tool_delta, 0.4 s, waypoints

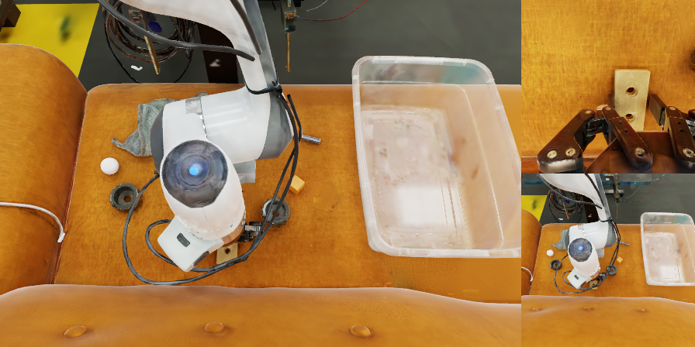R -64 653 173, 1 100 6, 100 -1 -1, 48. Camera 657, 0 90 44, 100 0 0

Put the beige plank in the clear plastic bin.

R498498496501500500476
